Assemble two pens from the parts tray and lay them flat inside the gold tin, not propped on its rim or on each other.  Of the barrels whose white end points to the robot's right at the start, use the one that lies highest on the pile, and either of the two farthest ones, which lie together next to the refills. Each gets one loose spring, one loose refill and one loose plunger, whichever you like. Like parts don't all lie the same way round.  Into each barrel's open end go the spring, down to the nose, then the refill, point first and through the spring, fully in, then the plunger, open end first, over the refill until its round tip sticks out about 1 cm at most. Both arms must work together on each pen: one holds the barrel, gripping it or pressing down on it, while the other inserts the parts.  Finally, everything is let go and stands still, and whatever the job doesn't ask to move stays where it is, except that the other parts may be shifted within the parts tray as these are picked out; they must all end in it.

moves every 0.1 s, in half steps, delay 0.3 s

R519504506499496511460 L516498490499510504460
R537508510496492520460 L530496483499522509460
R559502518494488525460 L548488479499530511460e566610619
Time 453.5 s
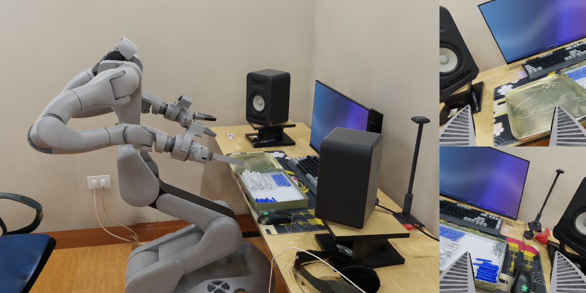C520 R514651634593534515526467409118e368613577 L494657760591538516505529404119e337622724

R571500522495486527460 L559482473500536513460e602622653
R584492522493484528460e770576455 L565478467502540512460
R594486516491482530483e783486430 L567474473501538510476
R598488515489480536500e770402417 L565478473502538512492
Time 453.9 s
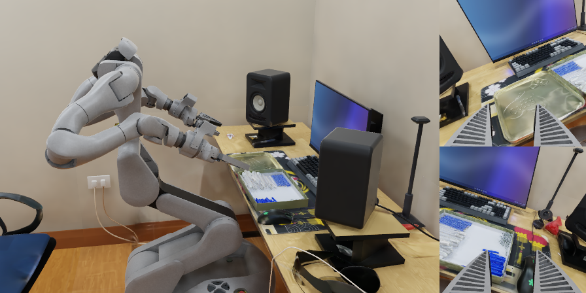C520 R521657637583552520538473411042e388625573 L500659755588548497483526405042e349636741

R604486508487482536500e748342427 L565480473502538512500
R604484500485484535500e705288444 L562480478502536512500
R606478493485486531500e681336486 L561482481501536515500e623444631
R600476489488488527500e678462549 L559484480501536515500e615426619
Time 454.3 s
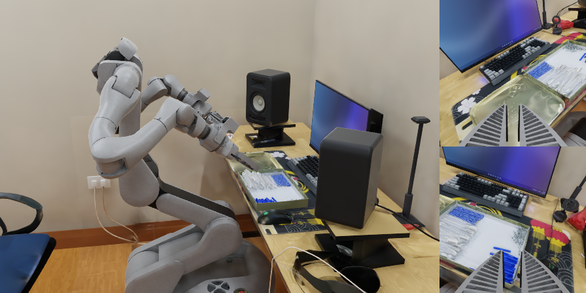C520 R533661644564571529555483418025e425624566 L512657748578557474455523414017e376646771

R595478505493486534500e692502584 L558488491505534513500
R598484526491480541500e707466596 L552488484505536513500
R597488543488472546500e713414602 L550486480502538512500
R604500543479468537500e704386607 L543486483501532510500e587414548
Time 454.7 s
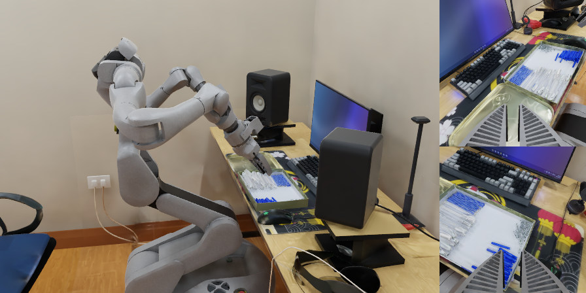C520 R544665641550583526560489421025e451608564 L523656742561564454431515429017e400636793

R607510535468466530500e691380618 L539488491503526508500
R605512521462468524500e670384619 L534490495504522505500
R596518509457470517500e645394619 L530488488502522506500e566424520
R584526503456472509500e616412614 L528492482503524508500e571416516
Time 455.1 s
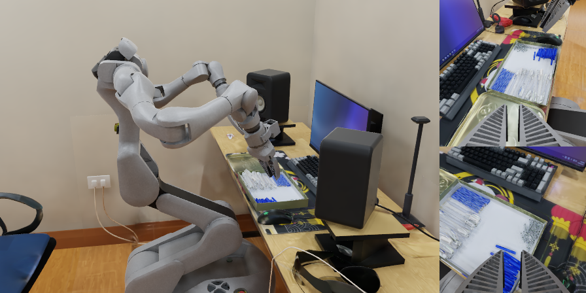C520 R551672649530590531570501428025e471606575 L530657735541570441415507448017e419621803

R567518509467476503500e579436595 L532488493504520505500
R548516530483482500500 L537488479516508499500
R527544529486486503500 L534502452528500497500
R514544521489490504500 L525500451524500496500e561458487
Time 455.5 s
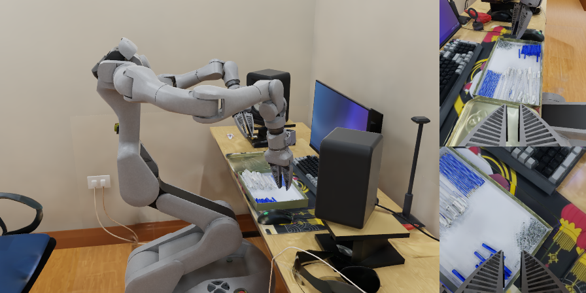C520 R562682650516598512581494442025e490596591 L533659731525573436407500463017e433609805

R510528516496494499500 L518500449522500497500e561456485
R506524506e505488507 L515510452528496497500
R502528499e503486501 L510510444526498495500
R511502507 L504512439524500496500
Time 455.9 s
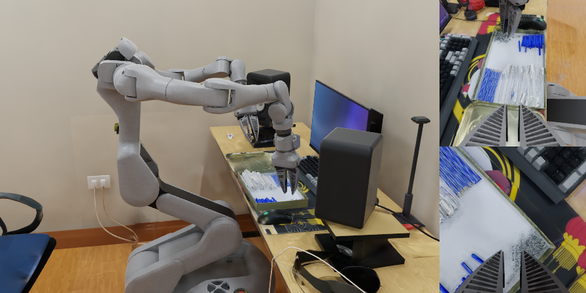C520 R566690655514599507585492448025e495594601 L537663721524583450407506465017e446602801

R506496506 L500520439525498498500e579464447
L501518434524498496500e580390451
L508498461515498495500
Re505478502 L512504466523496494500e563362442
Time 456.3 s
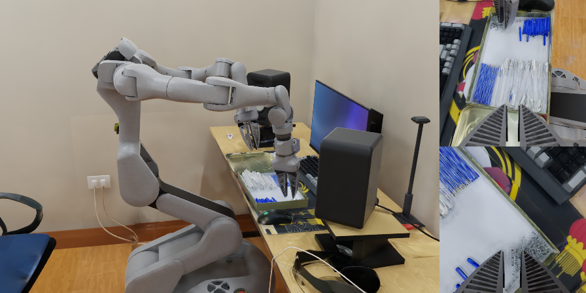C520 R566693654514599506585491448025e496593602 L535670709524591468407513465017e460596794

Re505474502 L510514454530496494500e579356399
R515486506 L508520442536496494500e587368360
L513506457527496493500e561396384
L517508456521498493500e545438398
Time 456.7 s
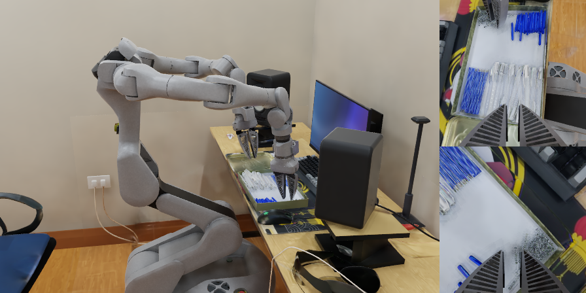C520 R566693654514599506585491449025e496591601 L533675700523594477407515467017e471580783

L522506454512500492500
R497502499e503478503 L502520457508502497500
R499502503e503476503 L491524469506502500500e515492451
R510492503 L493520475e510480456
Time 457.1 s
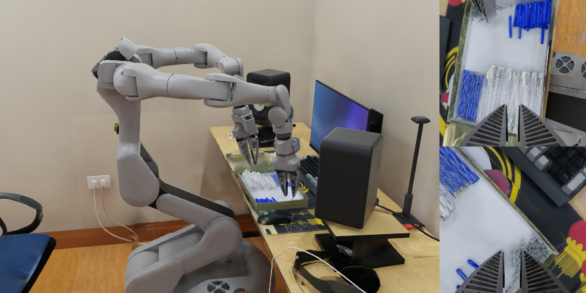C520 R566693654515599506585491449025e496590602 L535679691527596490408523468017e480568767

L507502478501500497500
L507502485
L502508487
R497502499 L501510489e500472475
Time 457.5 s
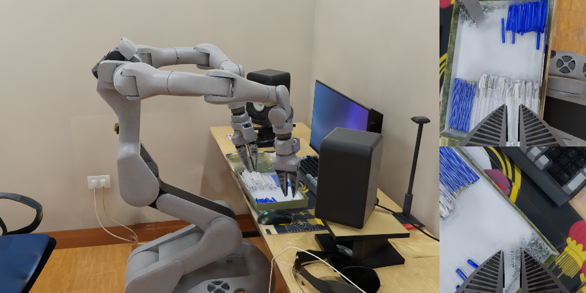C520 R566693655514599507585491449025e496587602 L534683687527596493408523469017e483567758

Re503482503 L499510490e499462473
Re504482505 L512494485
R508492504 L506500485
L501506489e498478477
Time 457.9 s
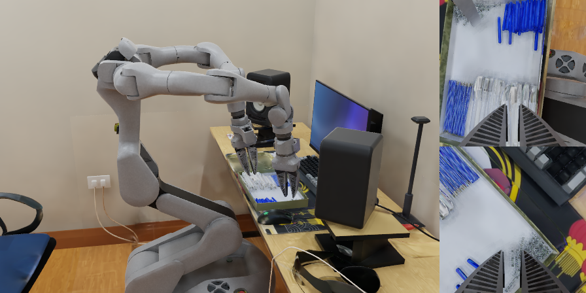C520 R565694654513599506585492448025e496587602 L533686685526596494408523469017e484565754

R497502497 L499506492e496470476
R497502499 L507492489
R497502499 L504494494
hold
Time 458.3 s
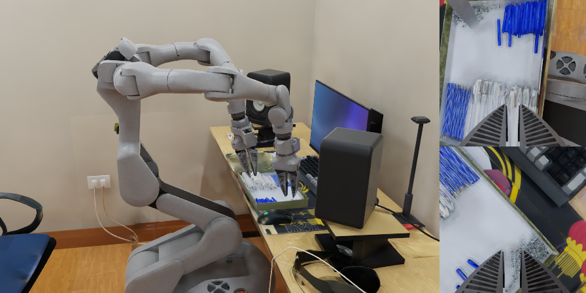C520 R566693655515599507585491449025e497585602 L534687684526596494408523469017e483561751

hold
hold
Re505470507
Re507442514
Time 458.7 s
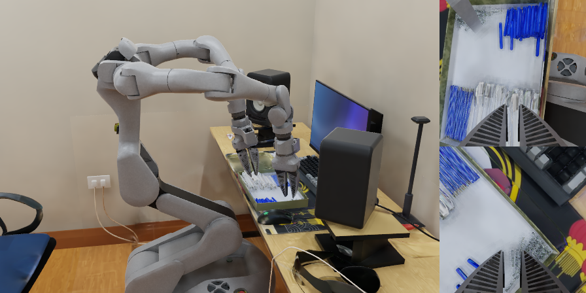C520 R566693655514599506585491448025e497584602 L534686683527596494408524469017e483559750

R515486507e507434521
R513488506
R514486510
R509490507
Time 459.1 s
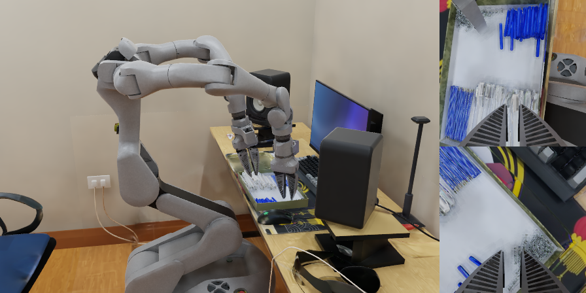C520 R564695653513599505585492449025e497579603 L534686683527596494408524469017e483559750

R506494504
hold
hold
hold
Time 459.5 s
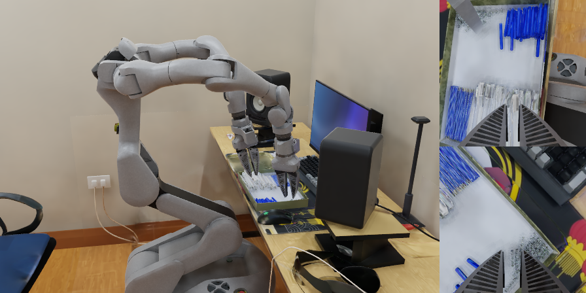C520 R566694654514599506585491449025e498576604 L534686683527596494408524469017e483559750

hold
hold
hold
R501504497500500500475
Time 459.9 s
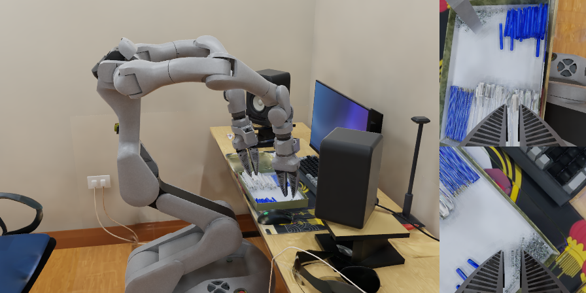C520 R566693655514599506585491449025e498575604 L534686683527596494408524469017e483559750

R502506495500500500475
R501510496501500502495
R499514496
R499516496
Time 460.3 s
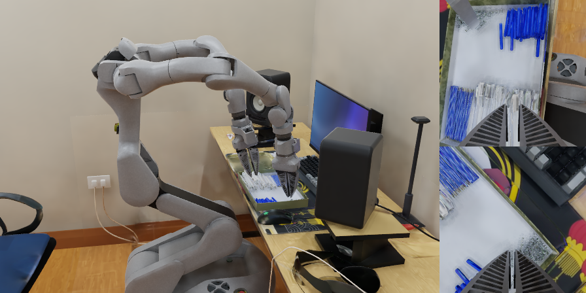C520 R567693654515599507585491448000e498575605 L534686683527596494408524469017e483559750

R499514496
R500512494
R500512494
R500512494
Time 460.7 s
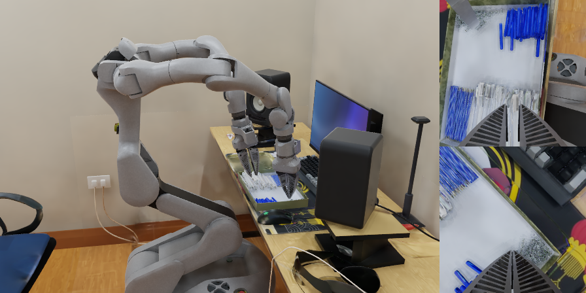C520 R566695655514599508585492448000e498576605 L534686683527596494408524469017e483559750

R500510494
R502508493
R502508495
R501508496
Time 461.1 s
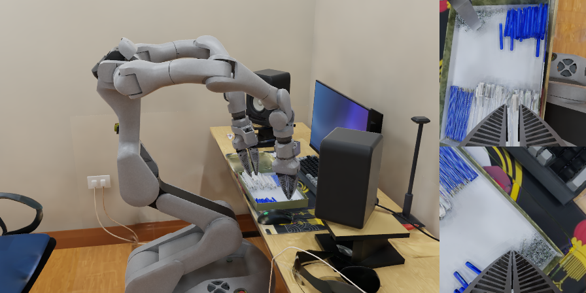C520 R566696655513599508585492448000e498577605 L534686683527596494408524469017e483559750

R500506494
R500504494
R501504496
R500504494
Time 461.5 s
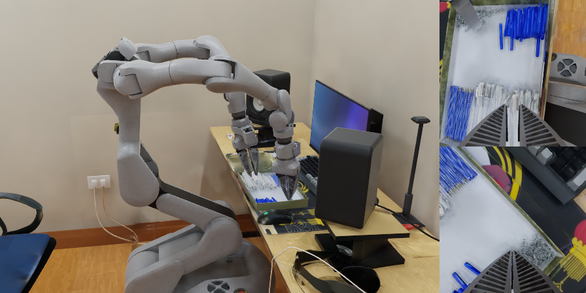C520 R566697655514599507585492448000e498577605 L534686683527596494408524469017e483559750

R501504496
R501502496
R501502496
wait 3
R501502497
R501504497
R499504498
R499502498
hold
hold
